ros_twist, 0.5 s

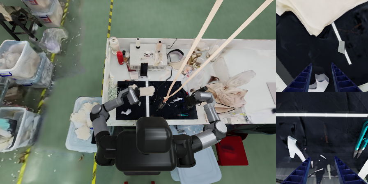R 347 -398 43, 1 21 -98, -100 -2 -1, 52. L 382 73 76, 17 -6 -98, -44 -90 -2, 43. Camera 65 49 1215, 34 -2 -94, -1 -100 1

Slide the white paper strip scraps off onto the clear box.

right_twist: {linear: {x: 0.076, y: 0.015, z: 0.002}, angular: {x: -0.03, y: 0.00, z: 0.06}}
right_gripper: {position: 0.052}
left_twist: {linear: {x: -0.015, y: -0.064, z: -0.054}, angular: {x: 0.06, y: 0.20, z: -0.06}}
left_gripper: {position: 0.042}
